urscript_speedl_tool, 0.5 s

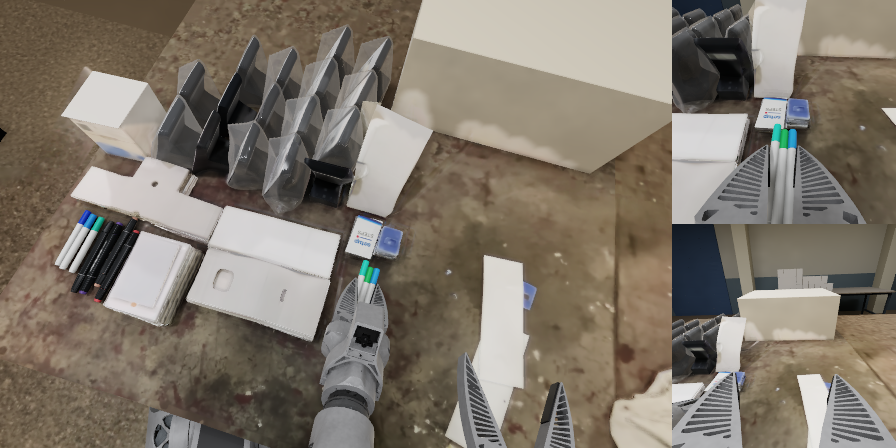R 257 486 -37, 25 37 90, 96 5 -28, 119. L 84 641 103, 20 67 72, 96 0 -27, 34. Camera 710, 4 94 34, 100 -5 0

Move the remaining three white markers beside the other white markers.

speedl(in_tool([0.000, 0.000, 0.000, 0.00, 0.00, 0.00]), a=5) # right
rq_move(2) # right
speedl(in_tool([0.053, -0.137, -0.053, -0.08, -0.01, 0.01]), a=5) # left
rq_move(198) # left
